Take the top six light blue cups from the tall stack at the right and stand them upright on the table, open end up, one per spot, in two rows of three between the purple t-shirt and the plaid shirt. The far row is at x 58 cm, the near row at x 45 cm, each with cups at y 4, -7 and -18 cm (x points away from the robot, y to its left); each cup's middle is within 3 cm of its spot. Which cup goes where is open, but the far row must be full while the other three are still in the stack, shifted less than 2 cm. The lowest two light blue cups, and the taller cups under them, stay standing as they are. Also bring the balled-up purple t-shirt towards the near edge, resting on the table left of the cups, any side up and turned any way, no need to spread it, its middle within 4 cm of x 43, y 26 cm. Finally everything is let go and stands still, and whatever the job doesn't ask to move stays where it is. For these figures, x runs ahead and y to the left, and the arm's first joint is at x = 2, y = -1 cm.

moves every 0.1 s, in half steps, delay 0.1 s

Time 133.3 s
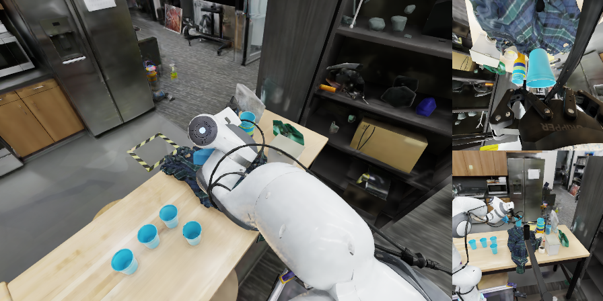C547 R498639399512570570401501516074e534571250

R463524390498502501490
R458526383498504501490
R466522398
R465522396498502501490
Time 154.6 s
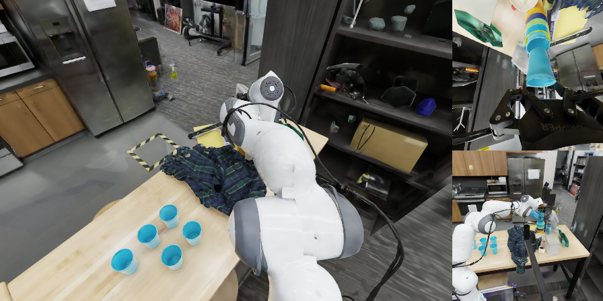C547 R531631453496562578400498497074e530588288

R490502478
R479500461
R465502434
R457502409
R453500392
R455504380500502500490
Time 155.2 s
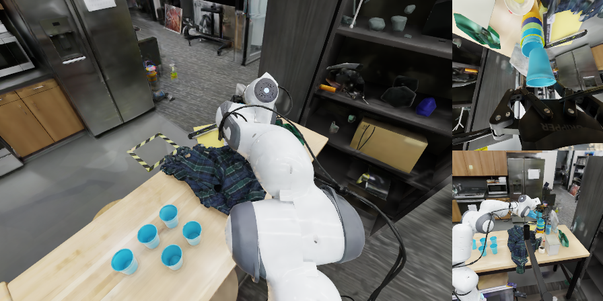C547 R526632449496562578400498497074e528586285

R455506374
R456510371498500501490
R465512391
R465514391
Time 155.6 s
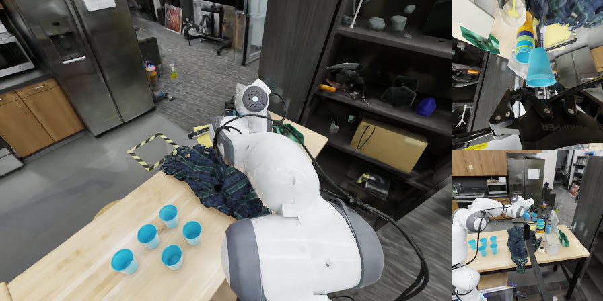C547 R518632437498563578400499498074e527580275

R464516392
R457518386
R463514401
R459514398500498504490
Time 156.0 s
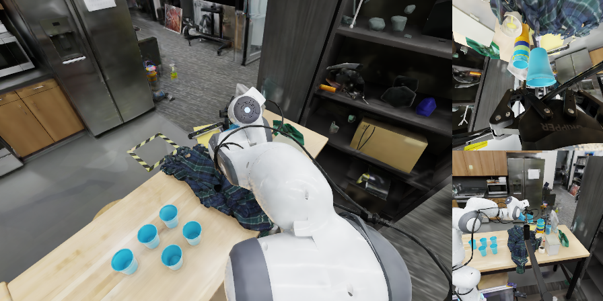C547 R513634426499563577400500499074e529575266

R458514394
R451516388
R459514402498496505490
R456514399498496505490
